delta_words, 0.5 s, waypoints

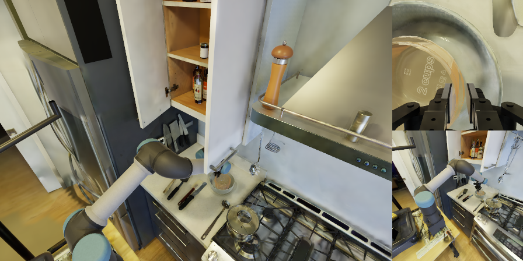R 146 1069 953, 8 99 -8, -73 11 68, 16. Camera 1154, 0 58 81, 100 0 0

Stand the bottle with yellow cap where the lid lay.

R left 2 up 23 away 2 tipaway 0 open 30
